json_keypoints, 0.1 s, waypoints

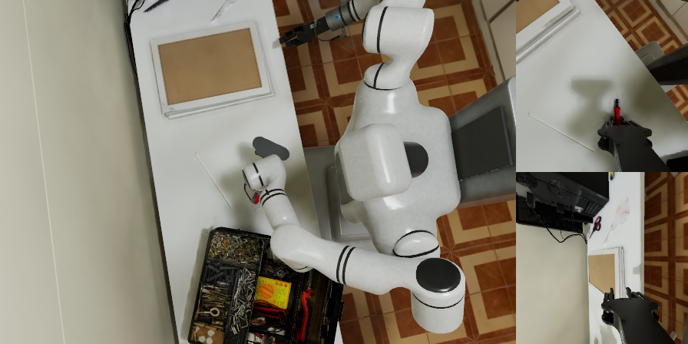R 125 -454 90, 85 8 -53, -52 -5 -85, 36. L 252 -33 15, 0 0 -100, -84 54 0, 19. Camera 277 112 1301, -2 -15 -99, -99 12 0
{"right": {"points": [23.7, -463.8, 153.7, 140.0, -453.0, 114.4, 110.4, -456.0, 66.5]}, "left": {"points": [251.9, -33.0, 134.8, 235.8, -22.1, 14.8, 268.4, -42.9, 14.8]}}

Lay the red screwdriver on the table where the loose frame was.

{"right": {"points": [23.4, -465.0, 154.6, 139.9, -453.8, 115.5, 109.8, -456.7, 66.9]}, "left": {"points": [251.7, -32.8, 134.4, 232.0, -19.9, 14.4, 271.2, -44.8, 14.3]}}
